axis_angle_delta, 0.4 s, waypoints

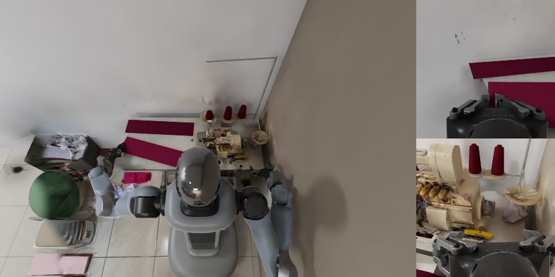R 304 -345 180, 80 18 -57, 24 -97 3, 103. L 534 581 16, 91 -28 -30, -30 -95 0, 10. Camera -178 -21 1378, 48 -2 -88, -1 -100 1

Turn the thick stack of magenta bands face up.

left position: -0.5 1.1 14.4; rotation: 0.81 -0.38 0.45 8.1; gripper: 0.0
